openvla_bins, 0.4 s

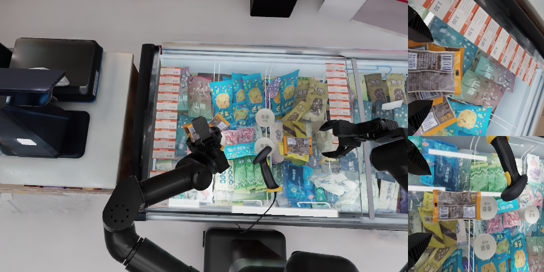R 450 25 1015, -42 23 88, 2 -97 26, 86. L -14 -7 1062, -23 -32 92, 90 -43 8, 86. Camera 1078, 0 -24 -97

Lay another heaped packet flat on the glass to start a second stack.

136 127 122 128 128 128 232 128 128 128 128 128 128 233
